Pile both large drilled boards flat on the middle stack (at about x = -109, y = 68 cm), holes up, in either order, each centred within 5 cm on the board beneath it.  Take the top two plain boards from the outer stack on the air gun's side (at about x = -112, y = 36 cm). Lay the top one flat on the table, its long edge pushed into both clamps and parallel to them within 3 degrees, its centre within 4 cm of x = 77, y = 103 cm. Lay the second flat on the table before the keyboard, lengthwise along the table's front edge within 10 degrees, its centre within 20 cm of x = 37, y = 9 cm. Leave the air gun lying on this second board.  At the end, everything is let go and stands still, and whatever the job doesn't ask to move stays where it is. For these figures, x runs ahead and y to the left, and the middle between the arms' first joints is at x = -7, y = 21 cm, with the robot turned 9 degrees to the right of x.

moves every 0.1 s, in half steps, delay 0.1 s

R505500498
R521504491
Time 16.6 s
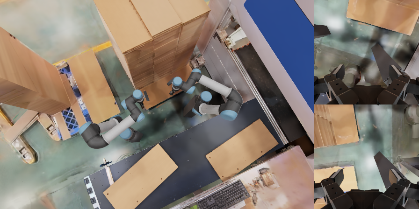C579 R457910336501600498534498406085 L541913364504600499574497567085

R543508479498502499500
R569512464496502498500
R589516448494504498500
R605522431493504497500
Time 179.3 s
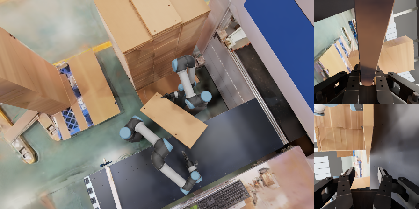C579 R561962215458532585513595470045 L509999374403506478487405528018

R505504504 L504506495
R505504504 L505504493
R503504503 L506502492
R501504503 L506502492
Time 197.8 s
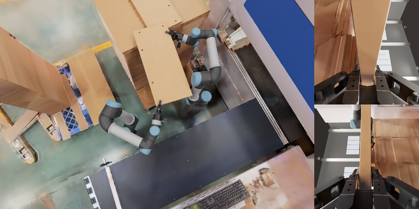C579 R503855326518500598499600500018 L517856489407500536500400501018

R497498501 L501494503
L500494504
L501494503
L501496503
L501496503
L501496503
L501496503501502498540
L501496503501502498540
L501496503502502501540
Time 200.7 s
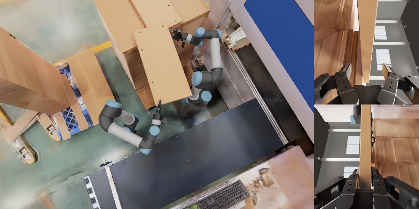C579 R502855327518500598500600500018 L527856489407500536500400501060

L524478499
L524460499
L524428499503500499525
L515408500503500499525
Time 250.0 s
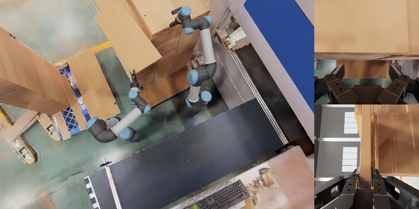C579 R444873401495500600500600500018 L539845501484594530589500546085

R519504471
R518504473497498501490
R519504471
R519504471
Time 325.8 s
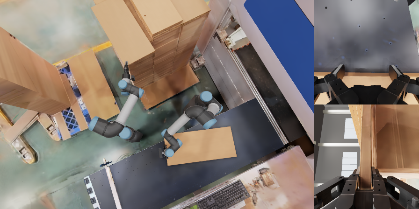C579 R425878425502499600500600501018 L514980215489599499488500599085

R521502472498498499490 L539504495500496494500
R518504473 L537504494500498494500
R519504471 L538504497
R519504471499498502490 L540504497502498496500
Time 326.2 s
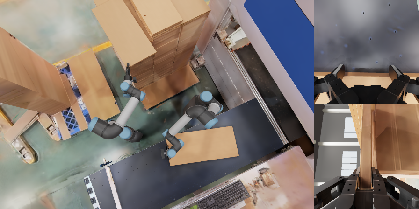C579 R429877420501500600500600500018 L521980214491600499487500599085

R521504472 L540504497
R521504472500496500490 L539506495500496494500
R519504471 L538506497500498494500
R519504471 L540504497500498494500
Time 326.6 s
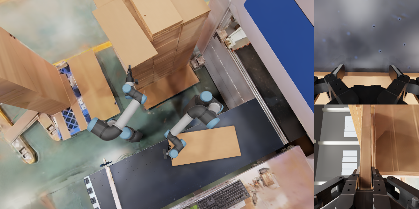C579 R432877416499499600500600501018 L526980214492600499486500599085

R519504471 L540504497
R520504474497498501490 L538504497502498496500
R520504474 L538504497
R518504473 L538504497
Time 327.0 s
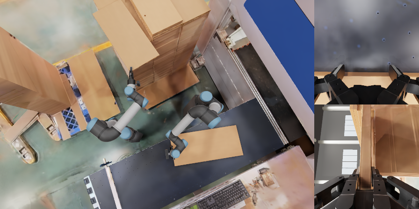C579 R436877411498499600500600501018 L532980213494600499486500599085

R519504471500498500490 L540504497502498496500
R519504471 L538504497
R521504472 L540504497
R519504471498498499490 L540504497501498498500
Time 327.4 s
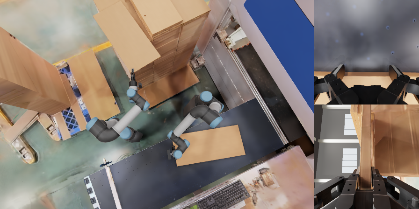C579 R440877407497499600500600501018 L538980213495600500485500599085

R521504472 L540504497
R518504473 L538504497499496497500
R518504473499498502490 L538504497
R518506473 L538504498
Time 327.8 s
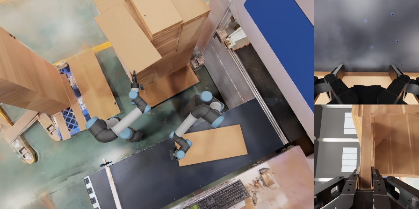C579 R444877402495500600501600500018 L545980212496600499484500599085

R519506471 L538504498
R518506473 L538504498
R518506473499498502490 L538504497501498498500
R520506474 L540504497
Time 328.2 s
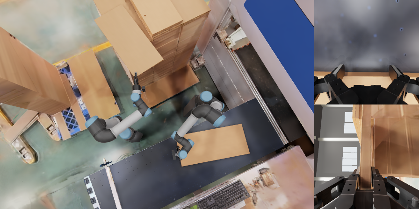C579 R447877397494499600500600501018 L551980212496600499483500599085

R519506471 L540502497
R518506473498498499490 L538502498501498498500
R518506473 L538504498
R518504473 L538504498501496498500
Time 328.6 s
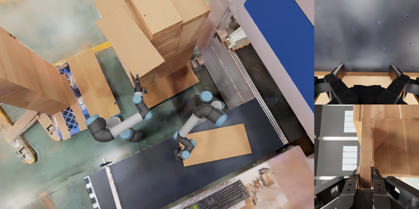C579 R451877392493500600501600500018 L557980211496600499482500598085

R518504473 L539504499
R518506473499498502490 L539504499
R518506473 L539504499
R519506471 L539502499
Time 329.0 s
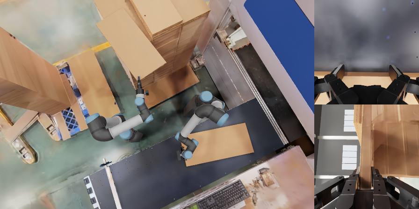C579 R455877387492500600501600500018 L563980211496600499481500598085

R518504473 L539502499501498498500
R518506473499498502490 L537504500
R517506475 L537504500500496500500
R518506473 L537504500
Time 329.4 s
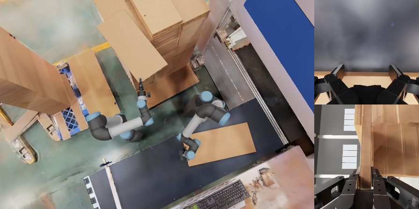C579 R458877383491500600501600500018 L568980211496600499480500598085

R518504473 L539502499
R519504471499498502490 L539504499
R518506473 L539504499
R518506473 L537504500501498498500
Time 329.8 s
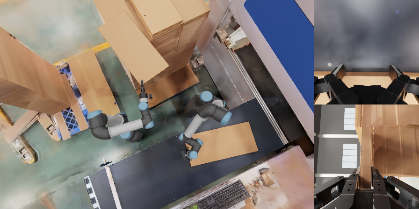C579 R462877378490500599501600500018 L574980210496600499479500598085

R518506473 L537502500
R518504473 L537502500
R518506473499498502490 L539504501503498499500
R517506475 L539504501
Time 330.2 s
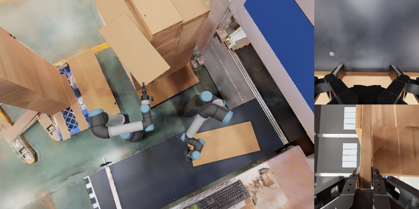C579 R465877373489500599501600500018 L580980210496600499479500598085

R518506473 L539504501
R518504473 L539504501501498498500
R519504471 L539504501
R518504473499498502490 L539504501
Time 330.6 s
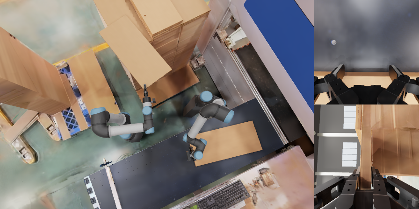C579 R469877368488500599501600500018 L586980210496600499478500597085

R518502473 L539504501501498498500
R519502475 L537502500
R520504474 L539502501
R520504474 L539502501501498498500
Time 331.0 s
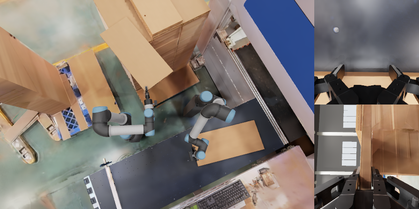C579 R471877364487500599501600500018 L591980210496600499477500597085

R519504471501498503490 L539504501
R518502473 L538504503500496500500
R520502474 L538504503
R520502474 L538504503
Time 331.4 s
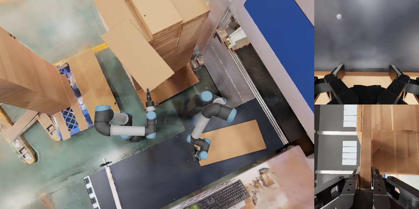C579 R475877358486500599501600500018 L598980210496600499476500597085

R521502472 L539504501
R518504473 L538504503
R518502473500498504490 L538502503501498498500
R520502474 L538502503
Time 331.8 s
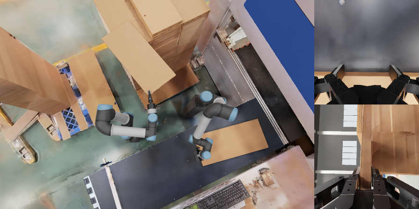C579 R478877353486500599501600500018 L604980210496600499475500597085

R521502472 L539502501
R518504473 L538504503501498498500
R518502473 L538504503
R518502473 L538504503501496498500
